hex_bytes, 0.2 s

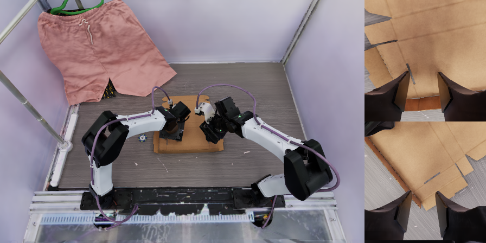R 110 858 424, -49 82 29, 56 4 83, 40. L -58 926 444, 4 94 34, 98 2 -18, 49. Camera 944, -1 87 50, 100 1 0

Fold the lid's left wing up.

9319A79116707AAB478D8800800800800800800723
